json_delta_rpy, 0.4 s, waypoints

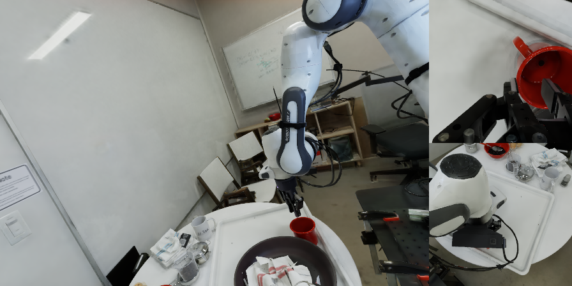R 414 -165 125, 2 -2 -100, -59 80 -2, 34. Camera 301 570 649, 40 -89 -21, -88 -32 -34

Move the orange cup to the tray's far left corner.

{"arm": {"position": {"x": 6.3, "y": -5.1, "z": -50.4}, "rotation": {"roll": 1.2, "pitch": 1.1, "yaw": 1.0}}}
